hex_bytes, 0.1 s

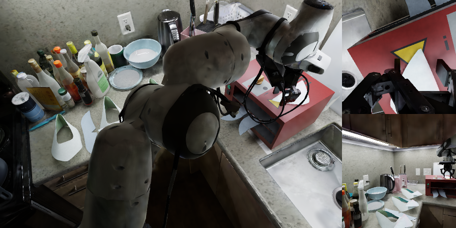R 331 649 551, -1 100 -1, -12 1 99, 55. Camera 862, -8 79 61, 99 10 0

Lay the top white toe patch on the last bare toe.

800800800800800800D5A
